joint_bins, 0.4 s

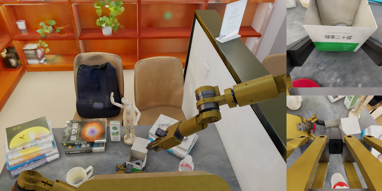R joints -134 -84 138 -100 111 30 36, 468 -53 223, 34 44 -83, 86 -51 8, 0. L joints 35 89 21 -79 -4 74 -107, 499 14 21, 73 -24 -64, -32 -95 0, 82. Camera -111 15 1014, 76 -4 -65, -5 -100 1

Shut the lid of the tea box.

128 128 128 128 128 128 128 0 127 128 128 129 127 126 129 211
